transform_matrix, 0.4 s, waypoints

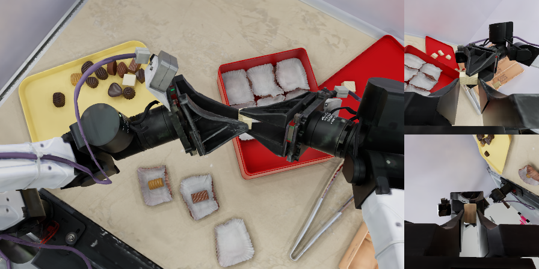R 337 27 224, -3 92 -39, -57 -34 -75, 20. L 325 45 227, 76 -63 14, -56 -53 64, 35. Camera 153 -2 751, 22 14 -96, 53 -85 0
right matrix: 0.822 -0.569 -0.034 0.337 -0.195 -0.338 0.921 0.027 -0.535 -0.750 -0.389 0.224; gripper: 0.020
left matrix: 0.328 -0.555 0.764 0.325 0.567 -0.532 -0.629 0.045 0.756 0.639 0.140 0.227; gripper: 0.035

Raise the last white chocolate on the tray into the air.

right matrix: 0.822 -0.569 -0.035 0.336 -0.195 -0.338 0.921 0.027 -0.536 -0.750 -0.389 0.223; gripper: 0.012
left matrix: 0.333 -0.547 0.768 0.311 0.561 -0.540 -0.627 0.066 0.758 0.640 0.127 0.227; gripper: 0.047
